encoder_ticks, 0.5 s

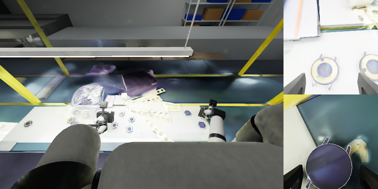R joints 8 5 29 -92 4 48 -2, 497 -431 13, 53 -29 -80, -47 -88 1, 62. L joints 31 34 11 -123 25 29 -3, 473 295 74, 82 -6 -57, -7 -100 1, 57. Torso joints 706. Base. Camera 63 59 685, 70 1 -72, 0 -100 -1
2134,2103,2372,1004,2099,2595,2029,62,2406,2436,2170,650,2327,2382,2013,57,706,0,0,2048

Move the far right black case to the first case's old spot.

2133,2102,2372,1006,2099,2593,2028,63,2459,2504,2211,596,2332,2384,1932,57,706,0,0,2048
